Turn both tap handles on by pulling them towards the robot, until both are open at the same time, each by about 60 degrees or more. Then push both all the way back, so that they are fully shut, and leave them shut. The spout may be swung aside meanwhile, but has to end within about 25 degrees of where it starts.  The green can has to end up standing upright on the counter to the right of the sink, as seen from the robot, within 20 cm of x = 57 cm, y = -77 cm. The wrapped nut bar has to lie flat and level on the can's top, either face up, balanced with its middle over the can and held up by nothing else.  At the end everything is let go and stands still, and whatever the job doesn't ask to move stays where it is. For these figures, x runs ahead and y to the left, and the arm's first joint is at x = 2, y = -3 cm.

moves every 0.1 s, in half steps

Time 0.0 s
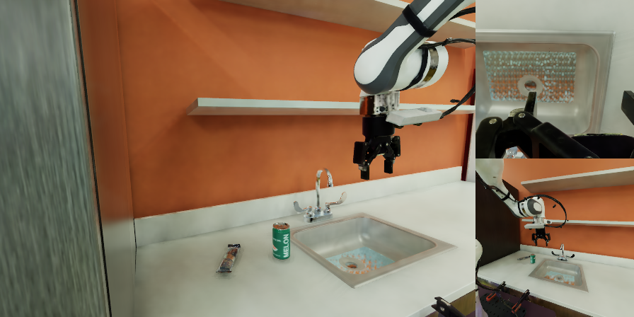C507 R593537406506600507408509461084e609434290

R492506519503502502460
R484510536508504503460
R468522576515506510460
R454534607521510512460
R442542635524512514460
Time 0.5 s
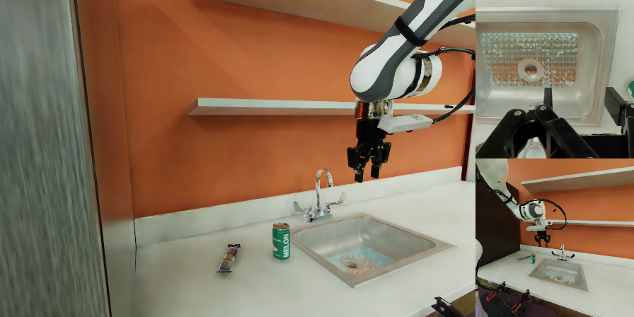C507 R590540415503599517407508464050e607433296

R435548653526514515460
R431550665526516518460
R432550670526516518462
R433552676528516517471
R433552679528516517480
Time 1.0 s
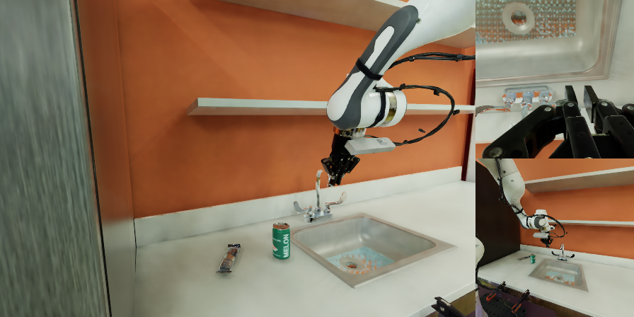C507 R578548442493593535404503473007e599433320

R428556682527514514488
R422560683526510513500
R414564684523506510500
R409566683519504508500
R412568680516502505500
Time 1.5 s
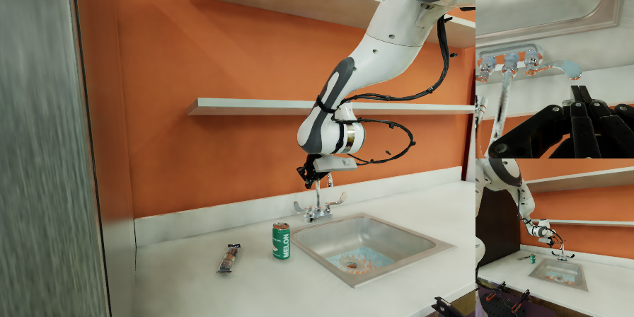C507 R563558471489586549402500479000e588444346

R414568677515500504500
R427570651513502503500
R438570624510502503500
R455574592508502503500
R470576568506502502500
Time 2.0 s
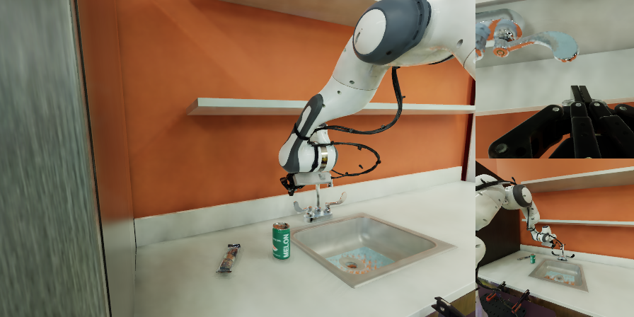C507 R553572491488584553402501478000e581460364

R485572542506502502500
R495568522505502504500
R511544496505502504500
R525520474505502504500
R538502459
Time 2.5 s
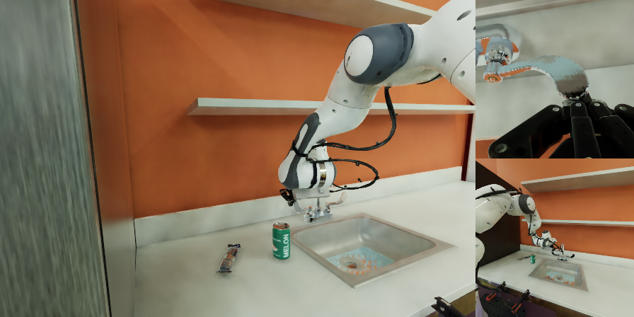C507 R554582492488582556402500479000e580467369

R544494441
R553492430502498501500
R559492425
R567492428501498498500
R570492433501496498500
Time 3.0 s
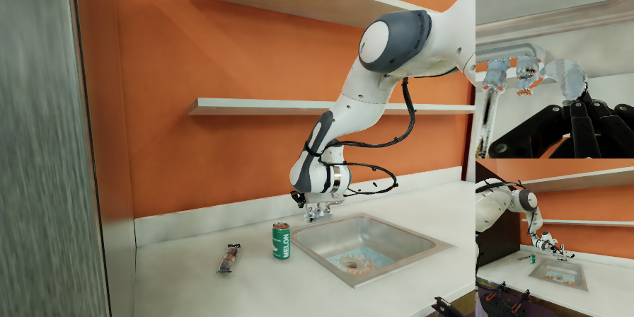C507 R564582485488580559402499481000e588463368

R571494442
R574496449501496498500
R569498458
R558498465
R535496472
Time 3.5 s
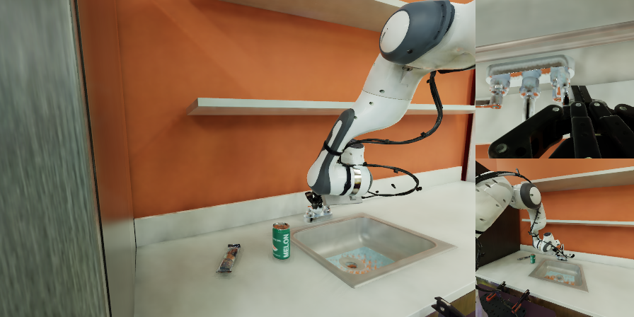C507 R576582481488579560402499481000e597460367

R517496475
R505494481
R501490486
R502488491
R502488494
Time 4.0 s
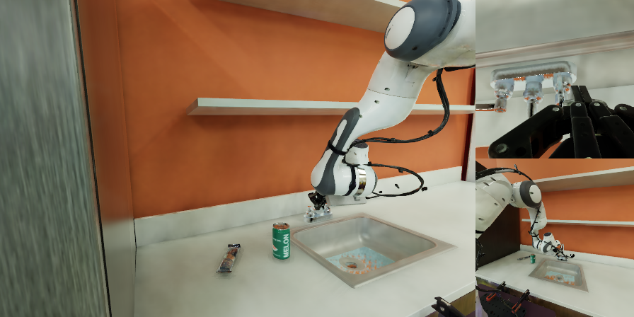C507 R577582478488579560402500480000e599459366

R502494497
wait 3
R500502503
R499502504
R499502504
R499502504
R499502504
R499502504
R499502504
R505494484
R513486464497500500500
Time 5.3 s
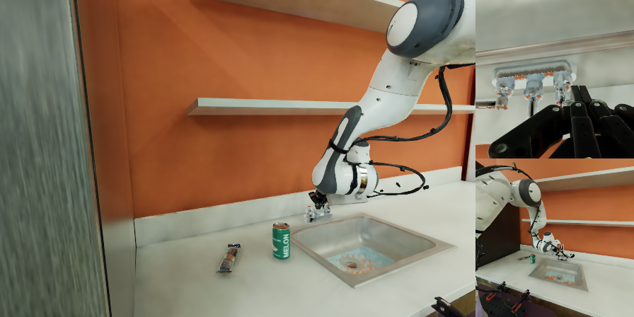C507 R578581477487579559402500479000e601457365

R531472435494498501500
R549458409491498498500
R590450431491498498500
R626448459490498497500
R654452502492498497500
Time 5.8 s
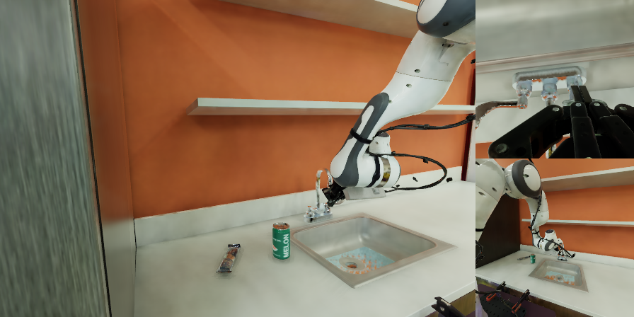C507 R591575470486581556403499477000e612452358

R669460534494498498500
R655468571496496499500
R636472605497492500500
R597480645499490504500
R568488676501490506500
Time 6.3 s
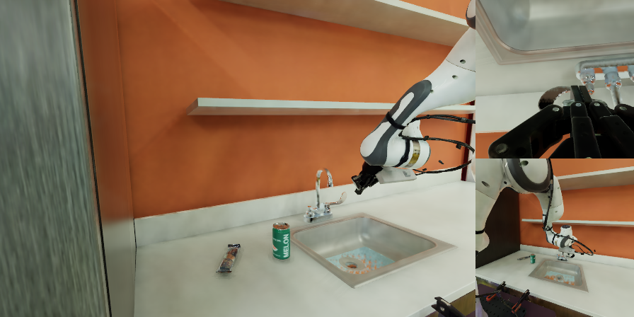C507 R621567482488584553403502474000e630455354

R525498698502490507500
R493508709502492507500
R469526695502494507500
R457540677
R465564638
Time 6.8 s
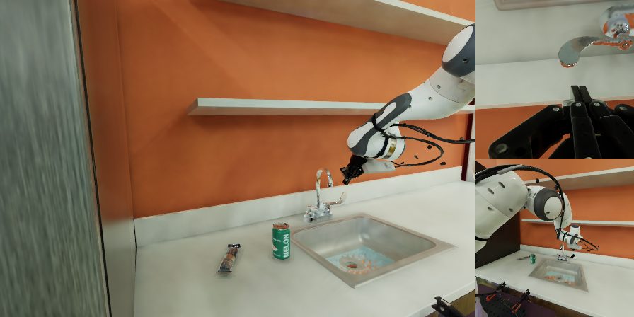C507 R619566512483583553405499470000e632473369

R475578605
R489590573
R498596552
R509576515
R514552486504502498500
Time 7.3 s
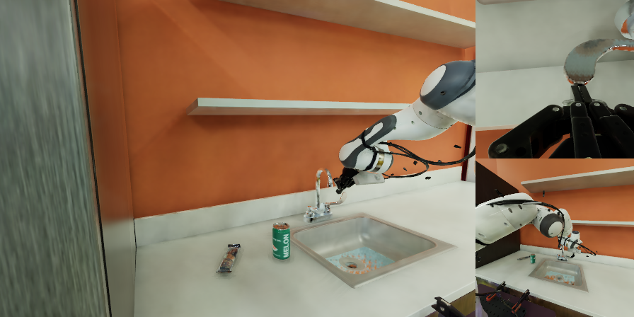C507 R617580520482583553405498470000e630487377

R518526461507502498500
R517512440
R512506420
R503502406501498498500
R495502397
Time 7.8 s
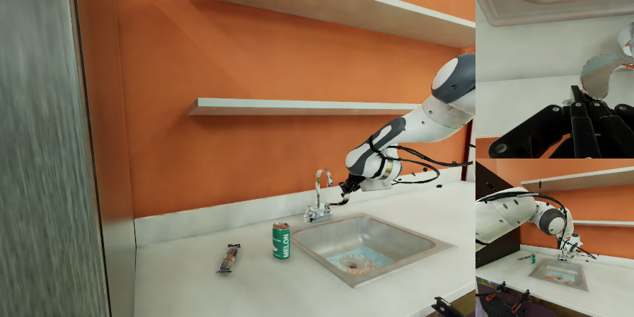C507 R621582513482580557404499471000e634484374

R486502392500498500500
R473504392
R463504395500500500500
R462504406
R463506417
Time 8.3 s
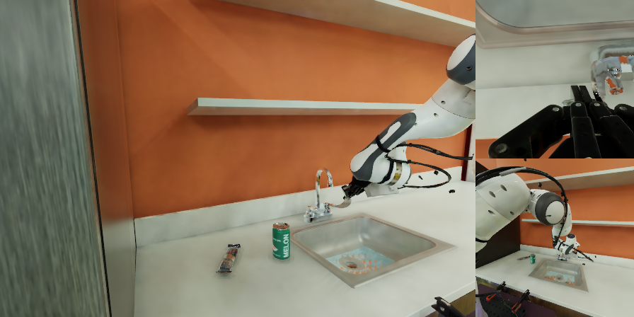C507 R616581500481578559405500469000e636475368

R476504437
R488504454
R498504468
R501502476
R500502480
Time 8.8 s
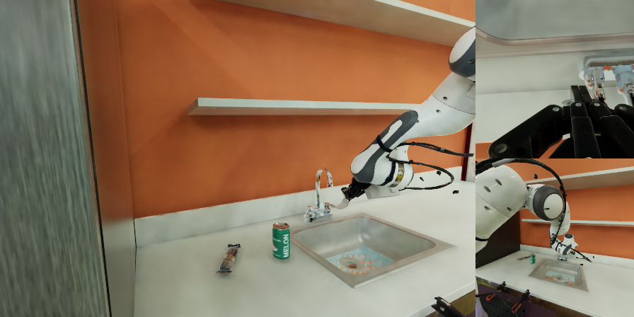C507 R614582495481579558405500469000e635471367

R498500486
R499498492
R497498498
hold
R496500505
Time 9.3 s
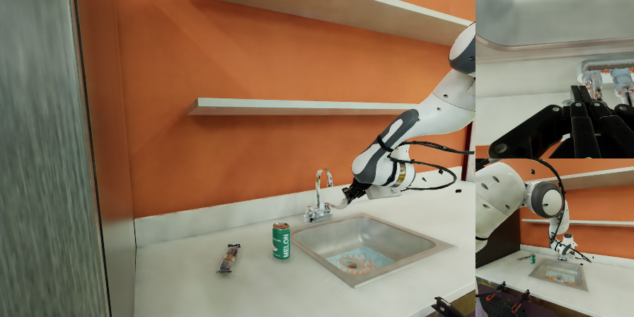C507 R614582493482580558404499471000e634470366

R498500506
R499500504
R499500504
R499500504
R499500504
R502500504
R502500504
R511500483503498500500
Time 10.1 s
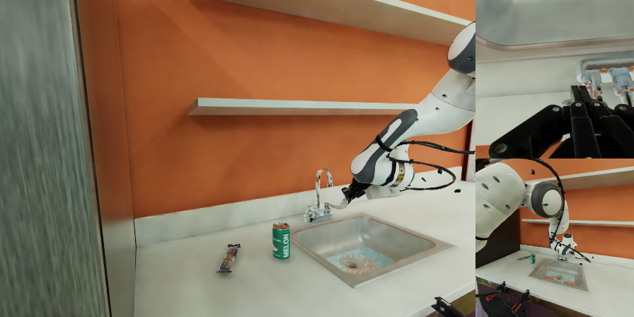C507 R614582493482579558404499471000e634469366

R518498464
R528498433504498501500
R533494406
R498494399504498501500
R458492398
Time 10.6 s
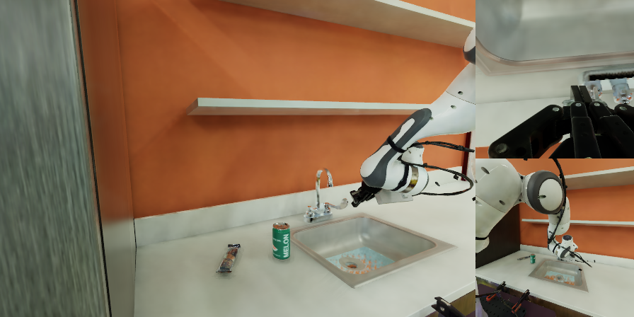C507 R618582483482577561404499473000e637467362

R417496424506494499500
R396496448504496501500
R417500493
R442504531
R488502554
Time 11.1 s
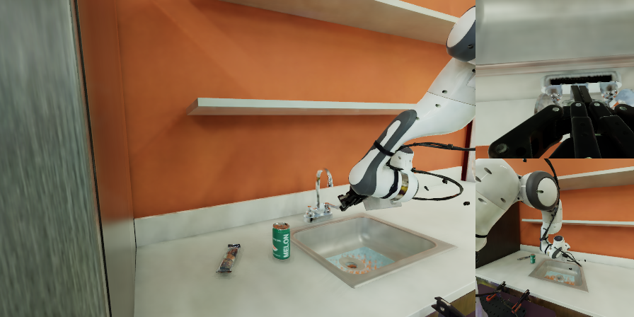C507 R602583478480576562405499470000e630464363

R522502569498502499500
R552506566
R567512563494500501500
R570514563493498499500
R568514566493496499500
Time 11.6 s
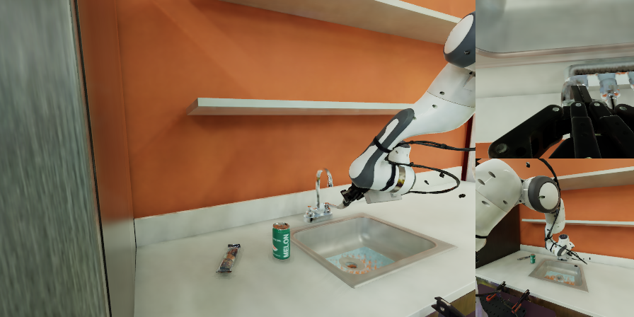C507 R612582487483578560404501473000e631466365

R559512574490494500500
R550512582490494500500
R540510588490494500500
R533510590491496498500
R523510584491496498500
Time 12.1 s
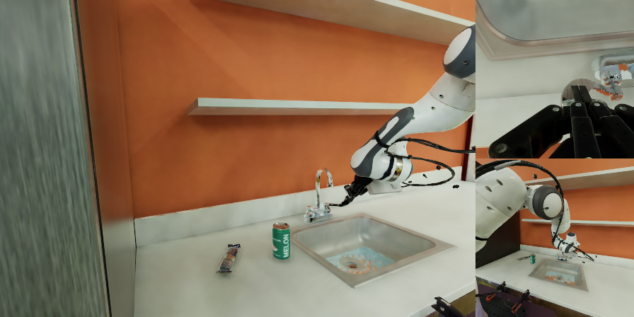C507 R620581499484582555404499473000e633472368

R516514576492496497500
R511516560494496498500
R508518547
R509520537
R510520533
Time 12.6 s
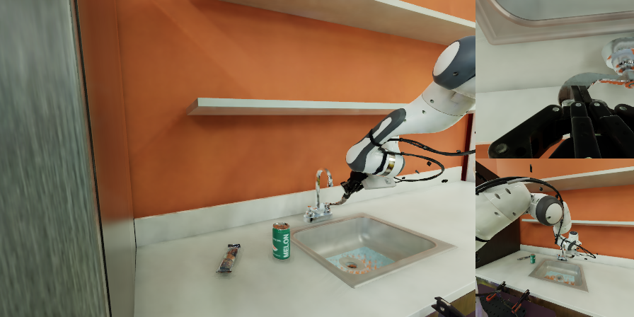C507 R620580507484584552404499472000e631476372

R508520529
R507520526
R510520520
R510520516
R510520513
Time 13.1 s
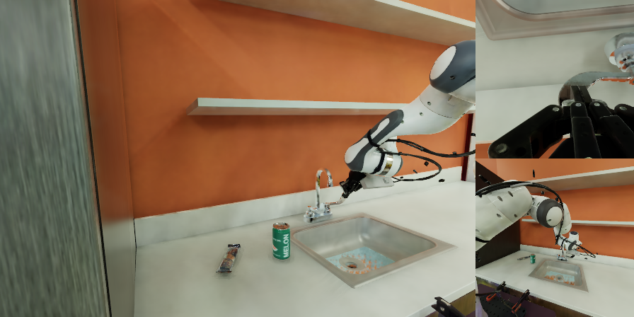C507 R620580509484584552404499471000e631478373

R510520513
R510520513
R509518512
R506512512
R503506512
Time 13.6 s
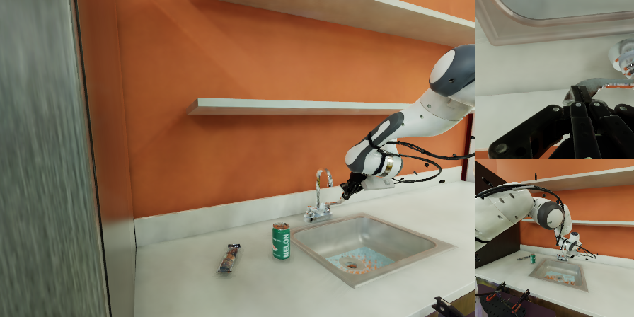C507 R621583509484585551404499471000e631480373

R501502511
R500498510
R499498512
R499498512
R499498512
R499498512
R499498512
R499498512
R499498512
R499498512
R499496489506500499500
R499496469507500501500
R499494420513500503500
R498490374515500504500
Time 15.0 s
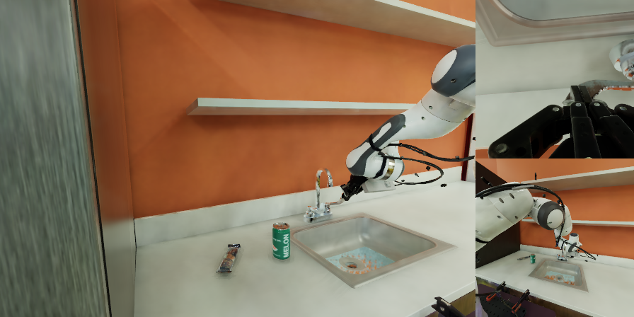C507 R621584507483582555404499472000e632479372

R484488330512498504500
R472482302510496503500
R443480310507496501500
R421480326
R399482354502498497500
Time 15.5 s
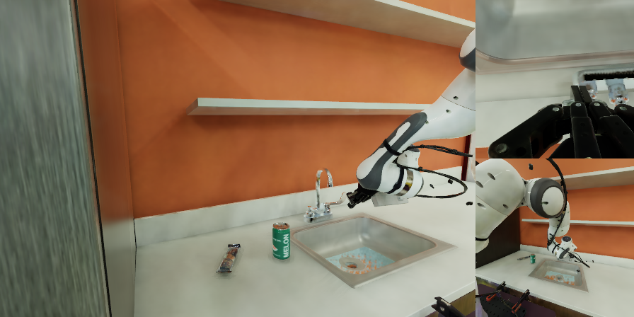C507 R613584485480576562405499470000e637469364

R389480376
R398484412
R413488442500504497500
R442490483500506497500
R464494513500506497500
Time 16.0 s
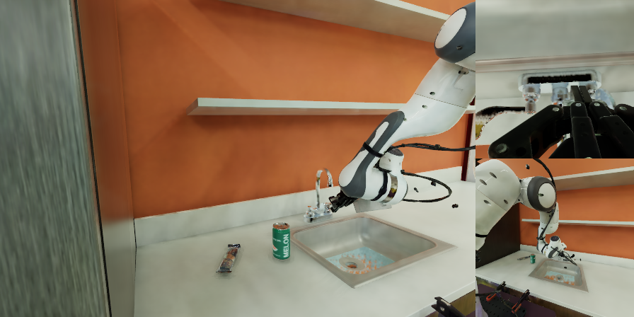C507 R592584477478575562405499468000e624464366

R467494512497506498500
R461494507497506498500
R446496488494506498500
R437498473493506499500
R434492468491506498500
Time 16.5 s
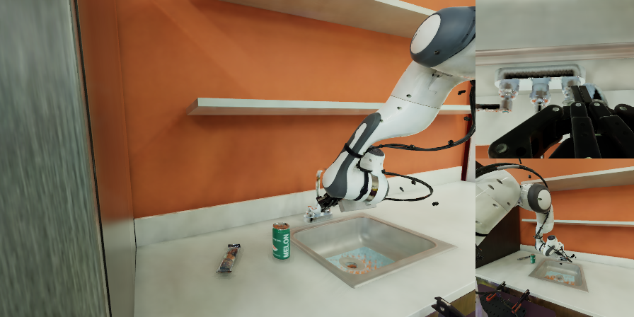C507 R581585479480576561405500469000e614464369

R432488467490504497500
R433484475487504497500
R434484484485504496500
R440484496484506495500
R445484502484506495500
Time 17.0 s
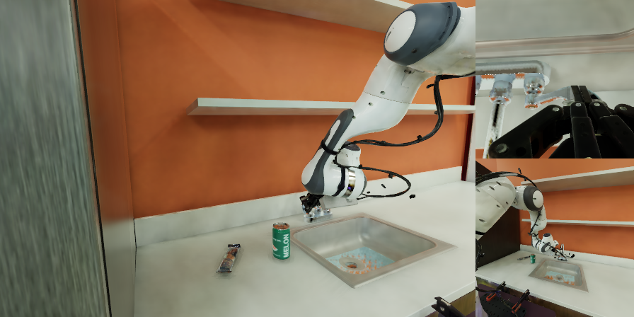C507 R566585479482580557405501468000e599461369

R456484504487506497500
R468486505488506499500
R490492503490506500500
R504496501492506501500
R508498499494506501500
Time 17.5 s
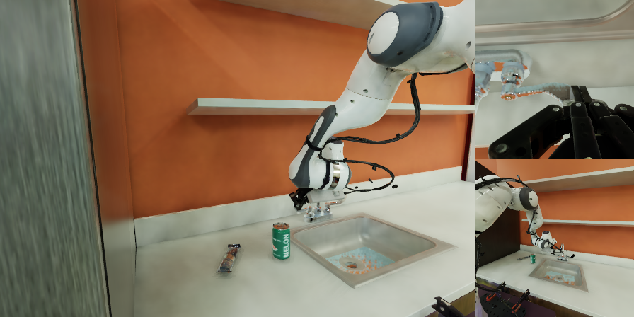C507 R559583482483583553405501468000e590461367

R505496504496506502500
R503496505498506503500
R499496507498506503500
R499494507499506504500
R499494507499506504500
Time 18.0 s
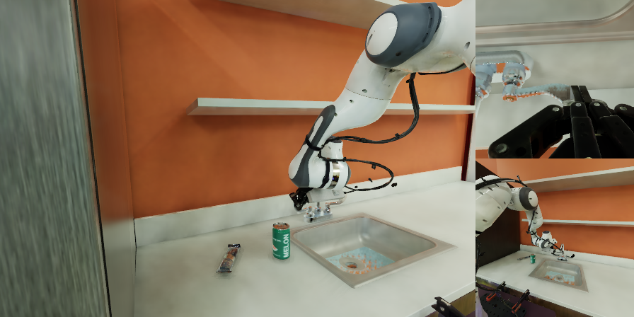C507 R559583482484584552405501468000e589461367

R499494507499506504500
R499494507499506504500
R499494507499506504500
R499494507500506503500
R499494507500506503500
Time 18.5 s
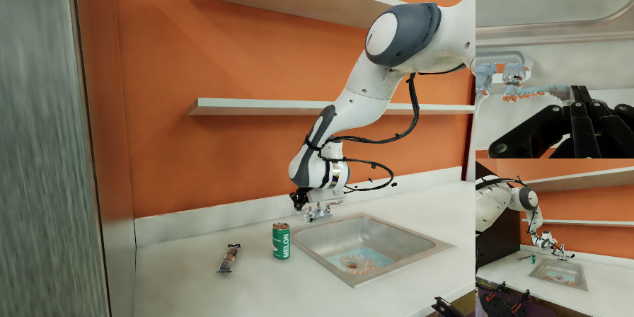C507 R559583482484584551405501469000e589461367

R498494506500506503500
R498494506501506506500
R498494506501506506500
R498494506501504506500
R498494506501504506500
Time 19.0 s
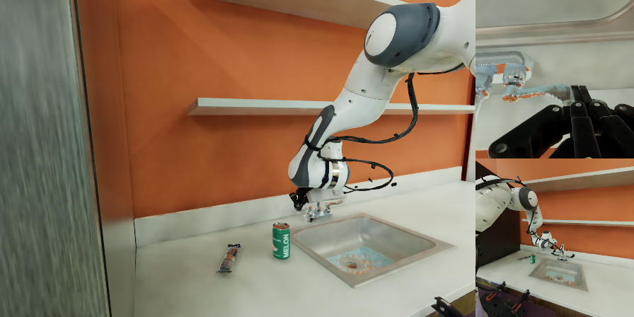C507 R559583482485584551405501469000e589461367

R498494506
R498494506
R499494507
R499494507
R499492507
R503480492500500500500
R507468478496500499500
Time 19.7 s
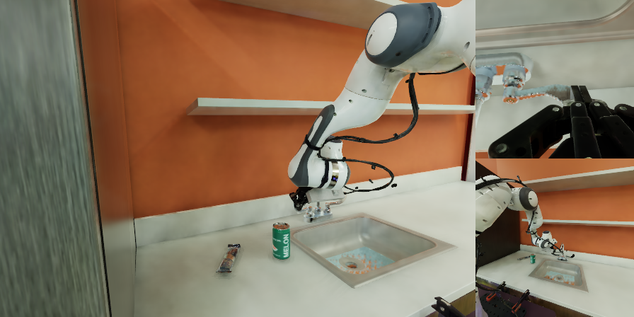C507 R559583482484584551404500470000e589460366

R515440443490500497500
R523414409484500495500
R508406367473500492540
R495414328464498487540
R472440312460498486540
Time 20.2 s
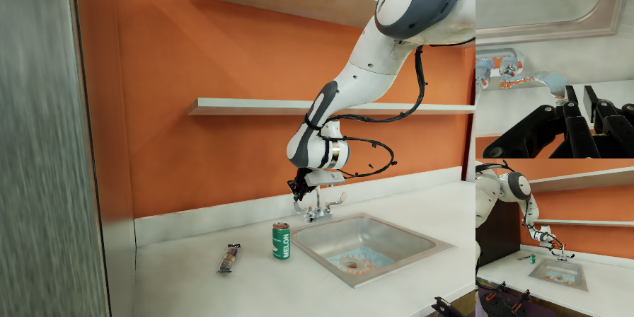C507 R555570472485590542405499469015e587450356

R455462312460496483540
R452482319458496482540
R453494330459496481540
R455498340459496481540
R456498346460496479540
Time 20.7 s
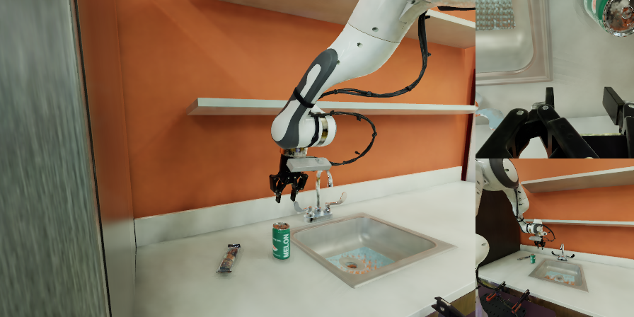C507 R538564446491598518406498465055e583442342

R462502361464496482532
R464508377468496482524
R485536409476496486516
R505562435483498486508
R524570460489500489500
